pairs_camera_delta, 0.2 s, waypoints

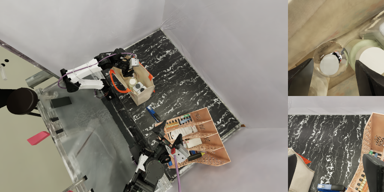R 132 151 566, 64 -71 29, 73 68 7, 91. L -85 -178 925, 72 14 68, 6 96 -26, 55. Camera 1044, 0 -25 -97

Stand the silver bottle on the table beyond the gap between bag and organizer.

R: position x=+0 y=+0 z=+0 | L: position x=+2 y=-3 z=+2 rotation rx=+0.9 ry=+6.3 rz=+4.5 grip=-1
